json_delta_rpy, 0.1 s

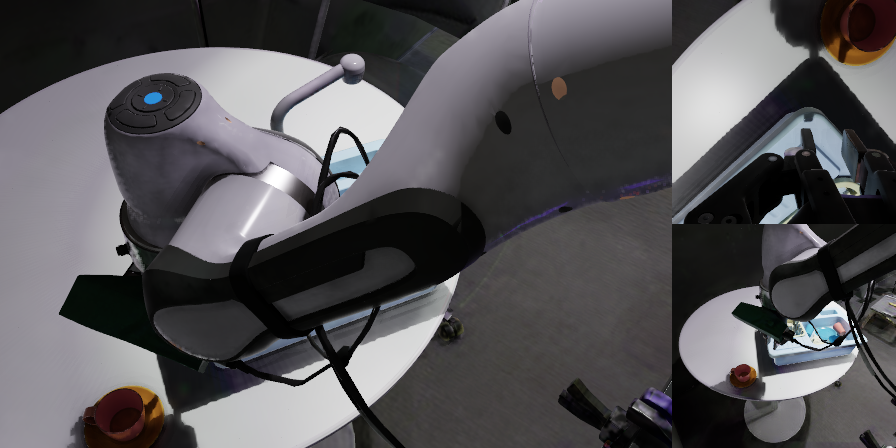R 640 237 146, 13 1 -99, 93 35 12, 23. Camera 262 414 772, 43 -49 -76, -75 -66 0

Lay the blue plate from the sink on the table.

{"arm": {"position": {"x": -1.8, "y": -10.8, "z": 0.7}, "rotation": {"roll": 0.1, "pitch": 0.0, "yaw": 0.2}, "grip": 0.28}}
